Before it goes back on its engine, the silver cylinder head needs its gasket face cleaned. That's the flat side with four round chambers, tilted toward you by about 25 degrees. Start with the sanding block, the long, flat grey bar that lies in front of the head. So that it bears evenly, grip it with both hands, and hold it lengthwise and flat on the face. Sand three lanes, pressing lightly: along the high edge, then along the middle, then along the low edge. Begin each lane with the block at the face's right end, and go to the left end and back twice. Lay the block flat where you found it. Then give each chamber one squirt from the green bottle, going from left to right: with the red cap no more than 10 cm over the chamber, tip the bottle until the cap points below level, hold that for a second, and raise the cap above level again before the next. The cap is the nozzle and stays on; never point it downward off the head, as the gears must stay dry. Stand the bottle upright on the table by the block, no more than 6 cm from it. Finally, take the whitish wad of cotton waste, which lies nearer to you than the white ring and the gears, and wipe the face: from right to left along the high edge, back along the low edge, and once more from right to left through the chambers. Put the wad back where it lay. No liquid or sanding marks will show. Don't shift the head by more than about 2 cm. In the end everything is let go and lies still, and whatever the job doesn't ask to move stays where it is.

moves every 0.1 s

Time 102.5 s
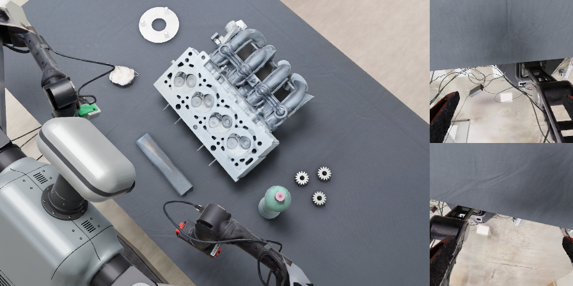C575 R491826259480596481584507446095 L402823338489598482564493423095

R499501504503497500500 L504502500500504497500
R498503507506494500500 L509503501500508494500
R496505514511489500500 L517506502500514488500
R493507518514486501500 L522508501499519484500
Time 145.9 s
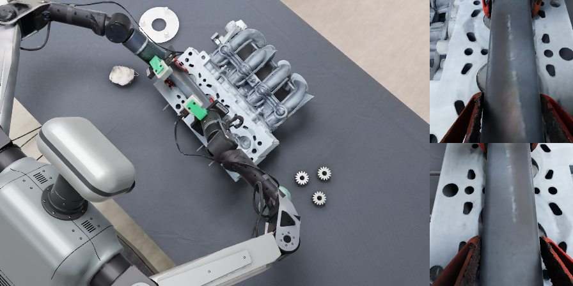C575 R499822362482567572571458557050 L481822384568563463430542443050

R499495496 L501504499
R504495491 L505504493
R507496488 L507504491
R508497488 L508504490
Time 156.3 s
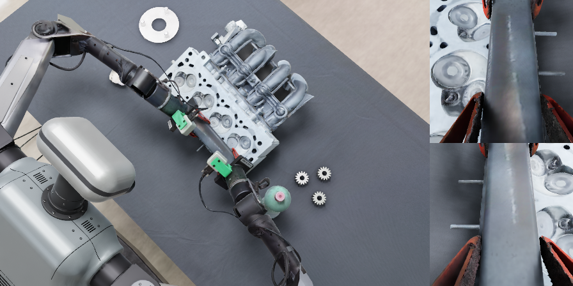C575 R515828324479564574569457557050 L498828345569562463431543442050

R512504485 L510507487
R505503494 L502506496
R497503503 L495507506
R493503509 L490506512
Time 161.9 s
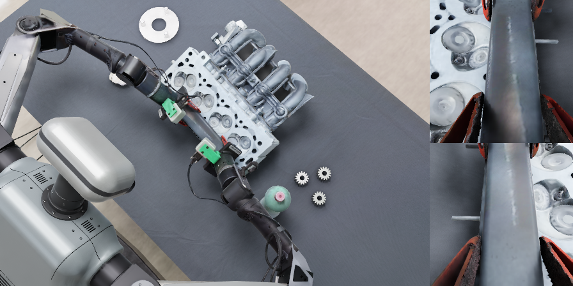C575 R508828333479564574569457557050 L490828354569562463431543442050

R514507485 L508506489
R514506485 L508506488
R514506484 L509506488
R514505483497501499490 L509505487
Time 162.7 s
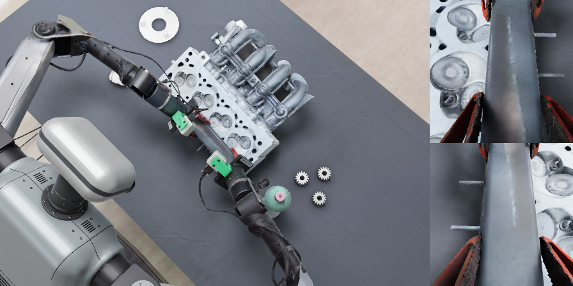C575 R515828324478564573569457558050 L498828344569562463431543442050

R514505485 L509506489
R509493489 L504495493
R504481492 L500483496
R493468497 L489472502
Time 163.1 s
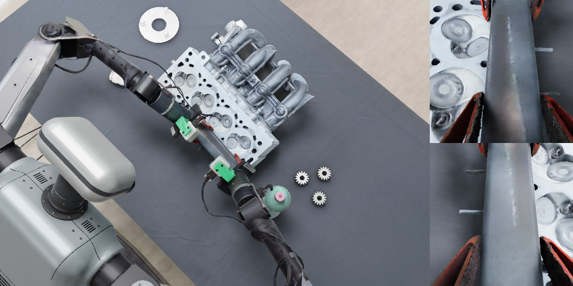C575 R516826320479567571570460559050 L499825340567564462430540441050

R486458503 L482462508
R490470504 L486474510
R498486504 L494490510
R501496503 L498500508
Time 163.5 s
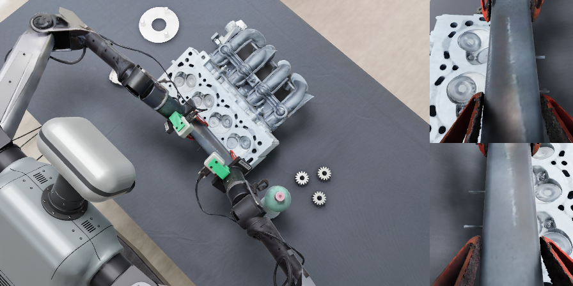C575 R513818320479567572570459558050 L496818340568563462430541442050

R501498503 L498502507
R500500500500500500490 L500500500500500500490
R500500500 L500500500
hold
R501497501 L500498502
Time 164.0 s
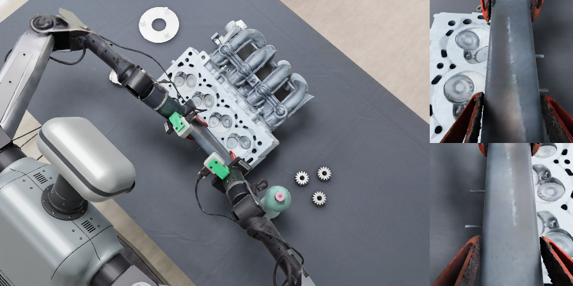C575 R513819320479567571570459559050 L495819340567563462429540441050

R501497501 L500497502
R501497501 L500497502
R501497501 L500497502
R500498501 L500497502
L500498502
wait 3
R492498499499500502490 L493499500499499502490
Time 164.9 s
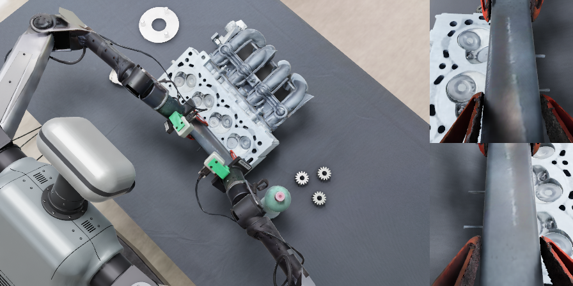C575 R513818320479567572570459558050 L495818341567564462429540442050

R485496497498500503490 L485499499499499504490
R470494496495499507490 L470496498496499508490
R459492496493499510490 L459495497493498510490
R449490495491499512490 L448494498491498513490
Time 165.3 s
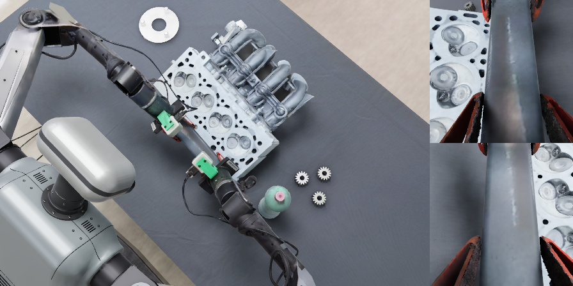C575 R501817318473570566574471561050 L483816338560568457426528439050

R442489494489498514490 L443493497489498514490
R442495495489498514490 L443499498489498514490
R443503496490498513490 L444507498490498513490
R456522496493498510490 L457526498492498510490
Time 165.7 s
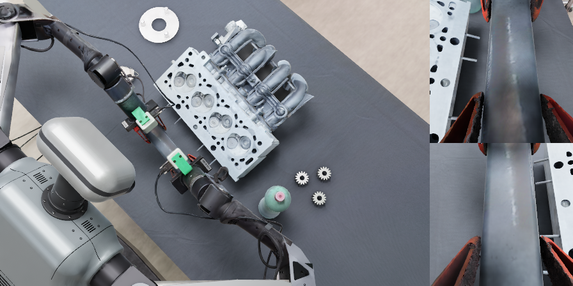C575 R480816316460573556576493564050 L463815336549570448423507436050

R468538496495498508490 L469543498494498508490
R482548496496499505490 L483551497496499505490
R490549497498500503490 L491553498498499504490
R494549497 L495554498
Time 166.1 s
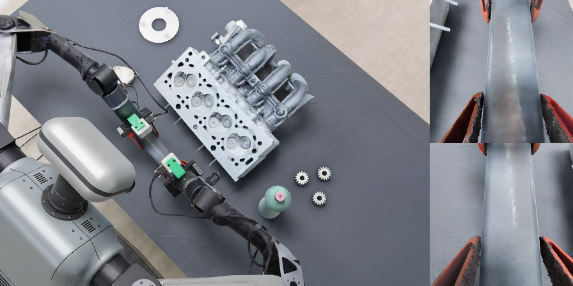C575 R475834316457573553576498565050 L458833336547570446424502435050

R495550496 L495554497
R495546497 L495550497
R495542497 L495546497
R496530498 L496535497
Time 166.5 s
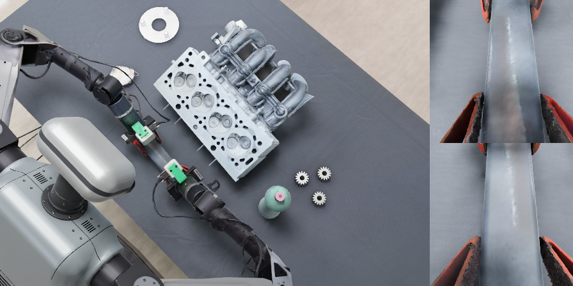C575 R475851316456573553576498565050 L457850336547570446424501435050

R496521498 L496526497
R497514499 L496518498
R496511499 L496515498
R496506499 L496510498
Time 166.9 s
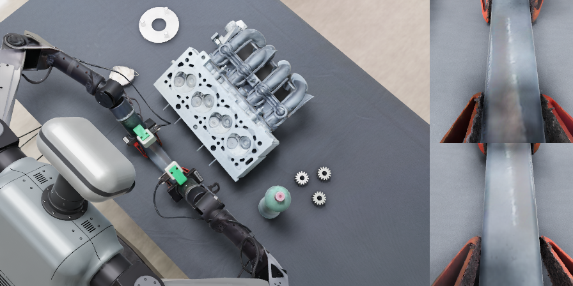C575 R475856316456573553576499565050 L457855336546570446424501435050

R496502499 L497507498
R497501499500500501527 L497506498499500501527
R497502499500500501527 L497506498499500501527
R497501499500500501522 L496506498500500502523
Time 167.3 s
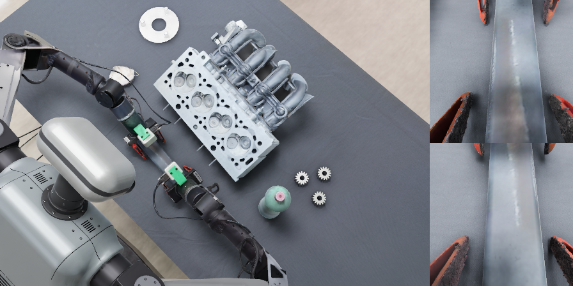C575 R475856315456573553576499565073 L458855337548570446424501435073

L494506496500500503506
L495505496
L496503497
L497502498
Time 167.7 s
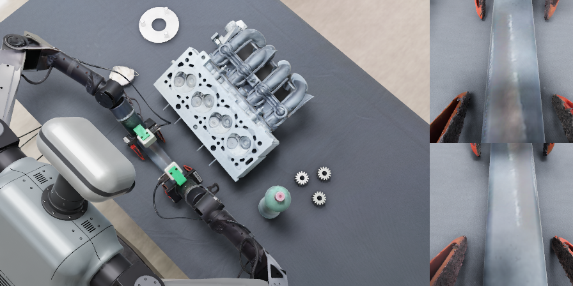C575 R474856315456572553576499565075 L457856336546571447424500435076

L498501499
hold
hold
hold
R500492498500500500505 L498494500
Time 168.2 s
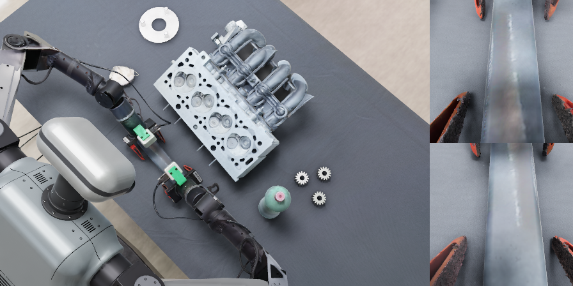C575 R474856315456572553576499565075 L457856336546571447424500434076

R500485496500500500505 L496487500
R501468494501500500512 L495474501500500499512
R505457493501501500510 L495464504500500499512
R518453485505509500511 L487460514500498498514
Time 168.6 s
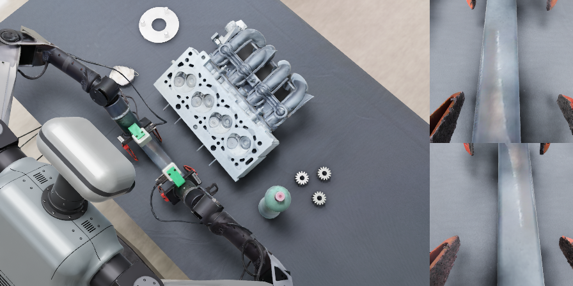C575 R475845312457572554579501562090 L454847335545571445424498435088

R530455477509517499506 L479459522500496498509
R545465466511525499500 L467469535501492498505
R551472461512530499500 L461478544501490498500
R553479456512532499500 L455484549500489499500
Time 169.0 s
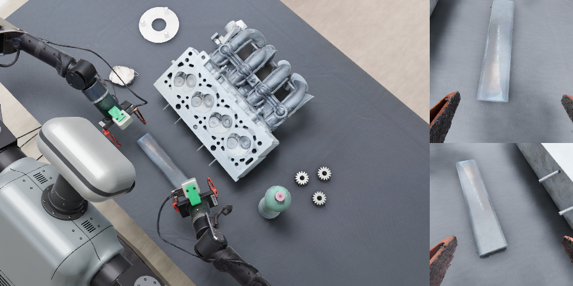C575 R492831301482560578596493528094 L441836346550569448429499430094

R551479456512532500500 L455486549500488498500
R550480455511531500500 L455485550500488498500
R549479456511531500500 L454486550500488499500
R551481459511531499500 L456487550500487499500
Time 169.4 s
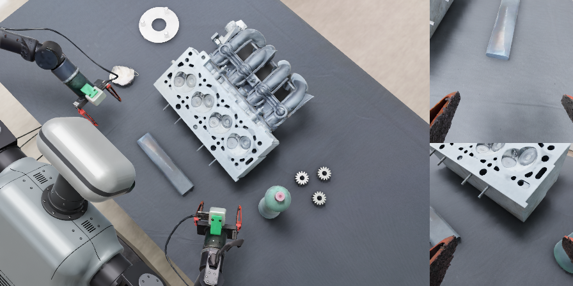C575 R510823288516545588599494486094 L425832360556567452436499424094

R552483462510530499500 L458486549501487499500
R547490471508524500500 L464488543501489499500
R544494479507519500500 L468490536501491499500
R535497487505514499500 L478492526500493500500
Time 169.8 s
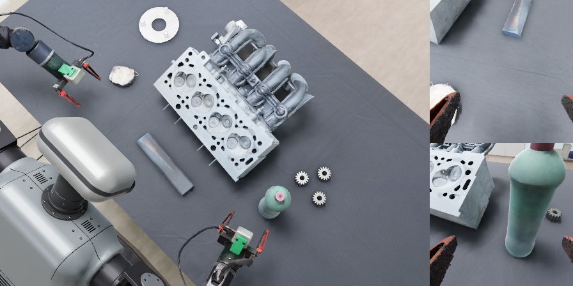C575 R530818276547534582587500450094 L411828375563566459445500416094

R525498492503509498500 L484494520500495500500
R512498498502504499500 L493495512501497499500
R505498500 L498497507
R501497501 L501497504
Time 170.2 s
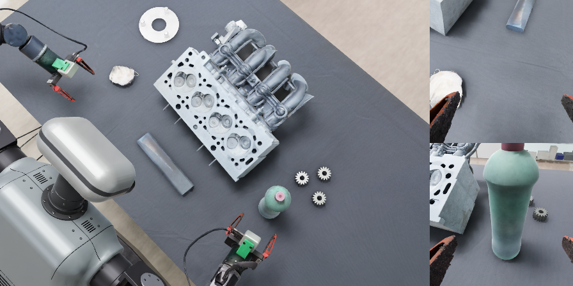C575 R536818273554532578582500443094 L406827379564566461449499414094

R501497501 L502498504
R501498501 L502498504
R501498501 L502498504
R501498501 L502498504
L501499503
hold
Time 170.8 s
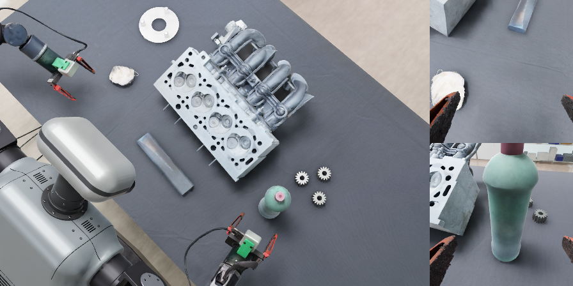C575 R536817274554531578582500443094 L407826380565566462449500414094

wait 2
R504502505
R508504510
R515508518
R517510526
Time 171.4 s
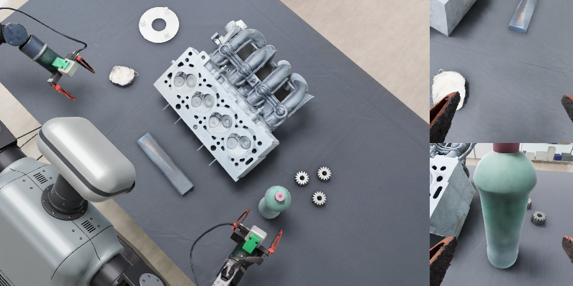C575 R541819277555531578582500442094 L407826380565566462449500414094

R517510528
R515509527
R513509525
R513508525
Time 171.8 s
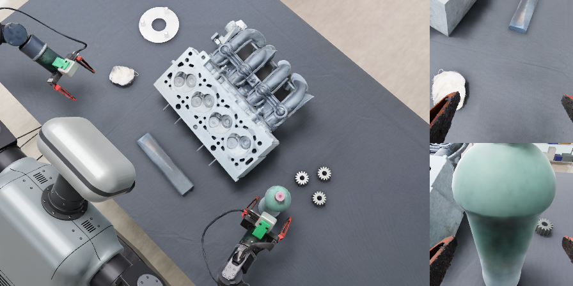C575 R547823285555531578582500442094 L407826380565566462449500414094

R510507522
R508506519
R503504511
R500502506
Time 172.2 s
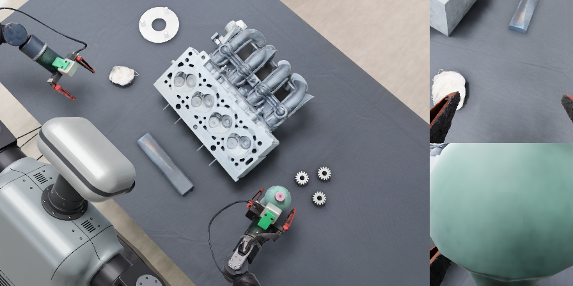C575 R551825292555530578582500443094 L407826380565566462449500414094

R499501502500499501460
R499501502500500500460
R500501501500500500460
R500501501500500500460
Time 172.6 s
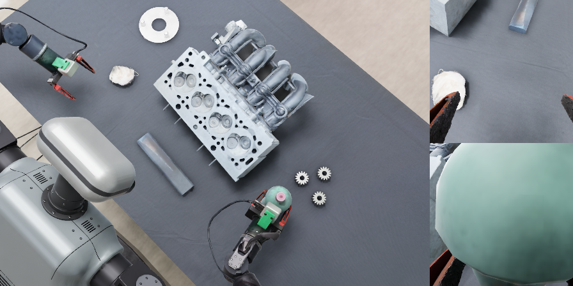C575 R550825292554531578582500443070 L407826380565566462449500414094

R500501500500500500460
R500501500500500500460
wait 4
R500492500
R500484500
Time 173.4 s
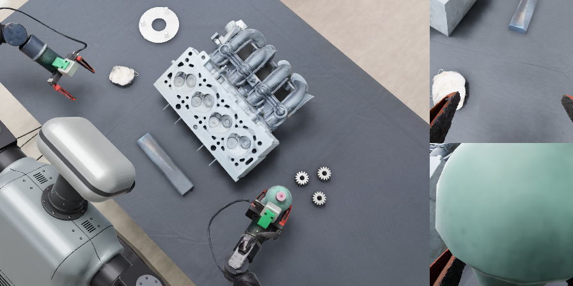C575 R550825292554532578582500443070 L407826380565566462449500414094

R499467501
R500451501
R502436501502500497490
R503431500502500498490
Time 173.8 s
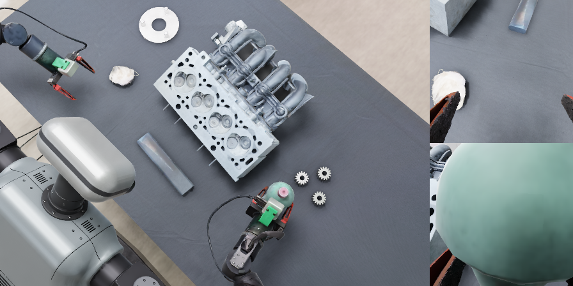C575 R549809292553535577582501443070 L407826380565566462449500414094

R495429505502497501490
R488431509502495505490
R469453520501488514490
R456474528500483521490
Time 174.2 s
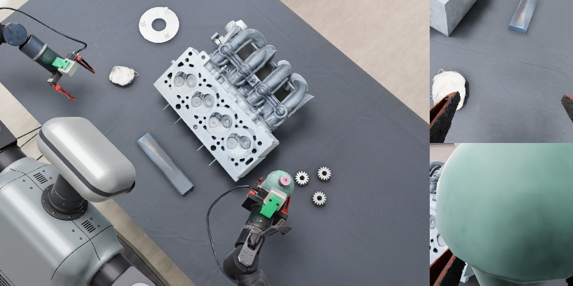C575 R541792297538545581586515452070 L407826380565566462449500414094

R449496531498482525490
R449505534498481524490
R450513533497481525490
R448514533497481526490
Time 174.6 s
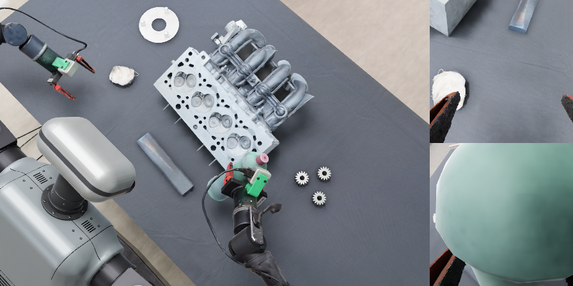C575 R521796309497556583585545472070 L407826380565566462449500414094

R448515533497482525490
R446517533497482525490
R446514536497485522490
R448511539497488520490
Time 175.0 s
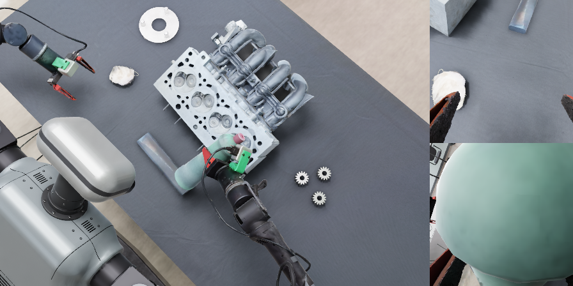C575 R503803322463554576571569485070 L407826380565566462449500414094

R448504544498491515490
R450501546498494511490
R450497547498496507490
R451497547498497506490
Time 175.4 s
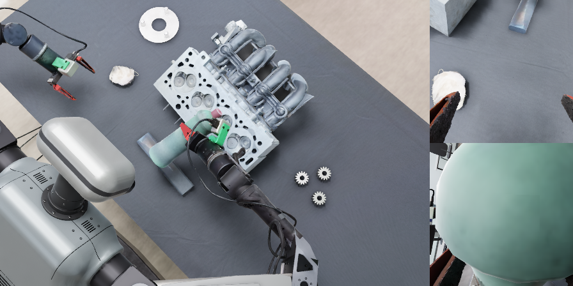C575 R487805340453552571560578482070 L407826380565566462449500414094

R450495548499496505490
R451494548500497505490
R452493548500497505490
R451493547499497505490
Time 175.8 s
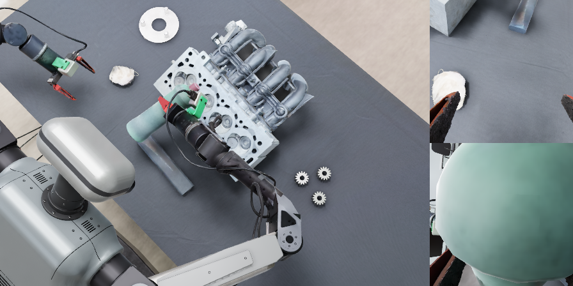C575 R471806359449551569554582480070 L407826380565566462449500414094

R457493540493497514490
R461492533489497522490
R478493519486499528490
R491495507485500530490
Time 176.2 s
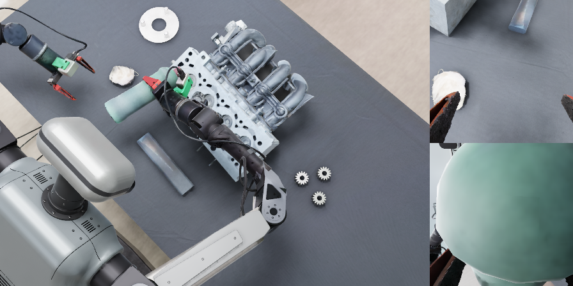C575 R459804369432543559528590466070 L407826380565566462449500414094

R498497501484501528490
R501499501485502526490
R499497501489501520490
R498497501492501514490
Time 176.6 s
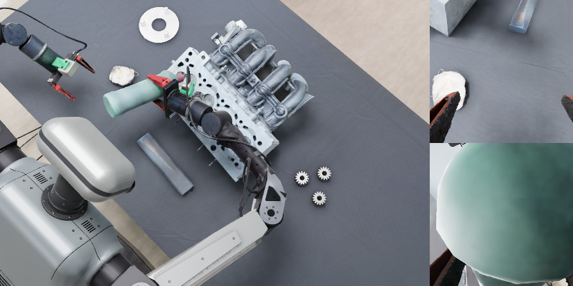C575 R459804369421530553499586449070 L407826380565566462449500414094

R497497500496500507490
R497498500
R497498500
R497497499
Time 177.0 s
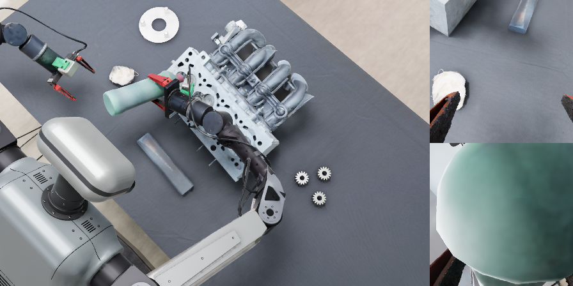C575 R459804369420528552496585448070 L407826380565566462449500414094

R498497499
R498497499
R499498500
R499498500
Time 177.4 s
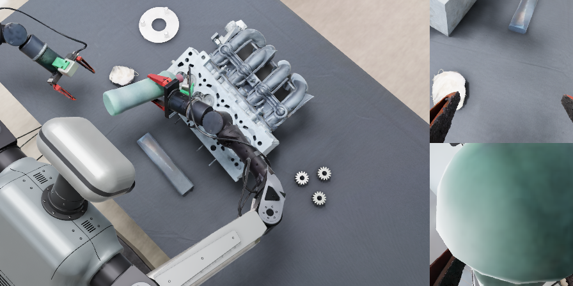C575 R459804369419528552495585447070 L407826380565566462449500414094

R499498500
hold
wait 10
R500500500503500496490
R500500500505500492490
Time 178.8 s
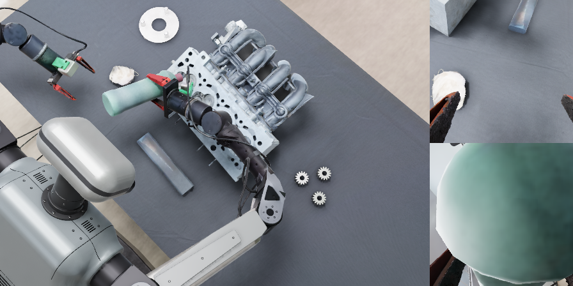C575 R458804369420529553498586450070 L407826380565566462449500414094

R501500500510500483490
R503501500514500476490
R507499496517500473490
R511500492518500471490
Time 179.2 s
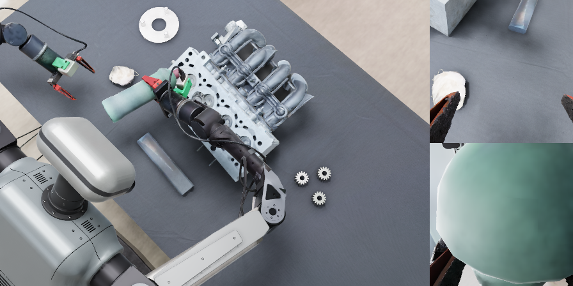C575 R459804368432543560528590467070 L407826380565566462449500414094

R516500487516500474490
R519499483513500479490
R523500480507501489490
R525500479502502496490
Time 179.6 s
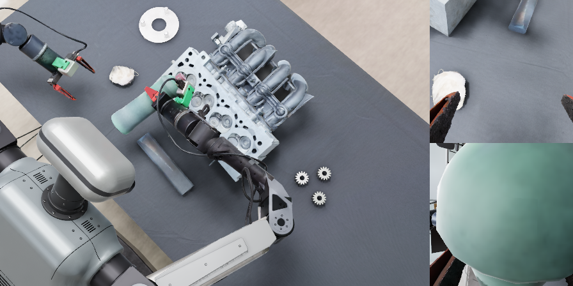C575 R464804361442549566549585479070 L407826380565566462449500414094

R526501481496502507490
R523501481491501515490
R521502487486503523490
R519504491483504527490
